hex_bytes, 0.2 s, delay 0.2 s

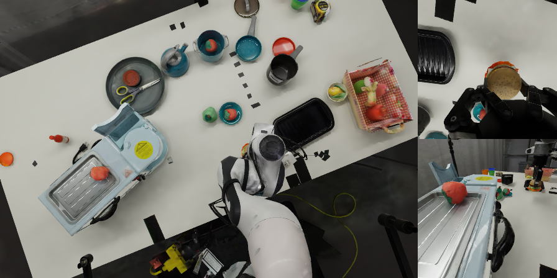R 168 1042 40, 1 100 1, -80 1 -60, 66. Camera 1141, 0 100 9, 100 0 0

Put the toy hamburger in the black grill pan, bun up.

81D5527FC7F47F48F0B86
